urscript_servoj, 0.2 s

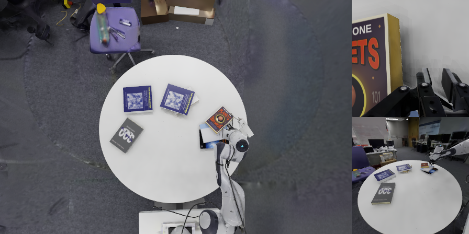R joints -43 78 29 -47 -39 140 -137, 759 -431 35, 32 -19 -93, -82 -54 -17, 20. Camera 745 2 1168, 10 -1 -99, -4 -100 0
servoj([-0.7543, 1.3613, 0.5002, -0.8198, -0.6759, 2.4498, -2.3960])
rq_move(197)

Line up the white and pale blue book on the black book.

servoj([-0.7387, 1.4106, 0.5142, -0.7489, -0.6649, 2.4201, -2.4702])
